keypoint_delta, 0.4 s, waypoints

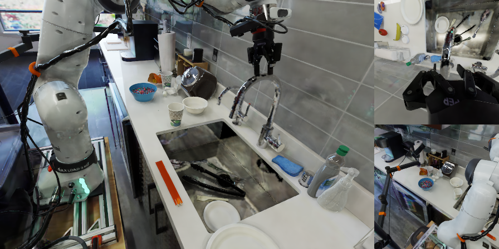R 297 255 734, 16 94 -31, -41 35 84, 62. Camera 803, 3 56 82, 100 -6 0

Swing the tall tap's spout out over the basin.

R458447506495500502498498494
